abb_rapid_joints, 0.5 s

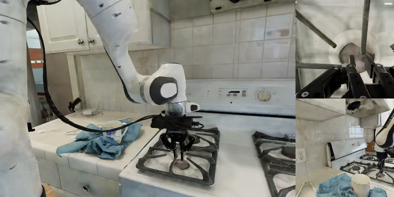R joints -15 9 -1 -141 -9 151 -26, 467 -138 17, 0 -7 -100, -31 95 -7, 19. Camera -29 -453 377, 72 66 -22, 67 -74 -6
MoveAbsJ [-15.1,8.8,-0.7,-140.9,-8.6,151.1,-25.5], vmax, fine, tool0;
g_MoveTo 18.6;

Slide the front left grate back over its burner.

MoveAbsJ [-15.4,11.2,-1.0,-141.3,-9.8,155.4,-24.9], vmax, fine, tool0;
g_MoveTo 58.0;
